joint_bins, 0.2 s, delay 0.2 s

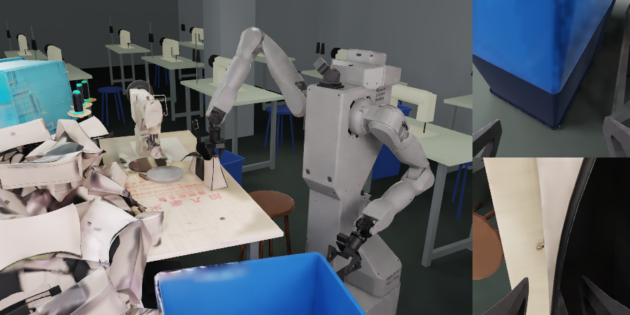R joints -2 -134 48 125 -48 -13 33, 272 -549 105, 0 1 -100, 91 -42 0, 43. L joints -48 5 2 -124 6 19 -1, 310 251 -133, 84 0 -54, 0 -100 0, 89. Torso joints -447. Base. Head -46 48. Camera 1607 1102 879, -63 -70 -34, -74 67 0

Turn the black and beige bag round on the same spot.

128 128 128 128 128 128 128 0 128 128 128 128 128 128 128 253 128 128 128 128 128 128
